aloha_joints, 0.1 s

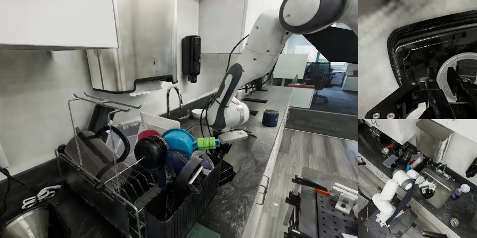R joints -4 41 -11 -120 20 159 1, 528 -161 -58, -2 0 -100, 55 83 -1, 23. Camera 256 568 437, 54 -77 -34, -82 -57 -1
[-0.074, 0.721, -0.188, -2.101, 0.343, 2.767, 0.015, 0.26]

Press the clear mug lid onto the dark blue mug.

[-0.086, 0.761, -0.180, -2.064, 0.349, 2.791, 0.008, 0.26]
